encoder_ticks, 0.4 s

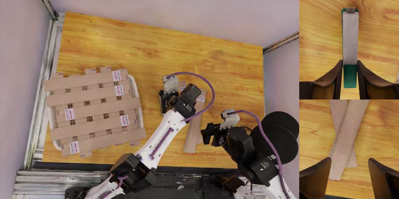R joints 27 68 50 -39 12 18, 259 -206 129, 56 5 -83, 9 -100 0, 62. L joints -43 137 123 -63 -14 -50, 377 -26 62, 32 1 -95, 15 -99 4, 21. Camera 302 198 827, 13 -19 -97, -2 -98 19
2353,2822,2617,1599,2179,2254,62,1557,3607,3450,1335,1889,1479,21

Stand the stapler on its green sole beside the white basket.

2353,2822,2617,1599,2178,2254,63,1560,3620,3427,1344,1860,1470,0
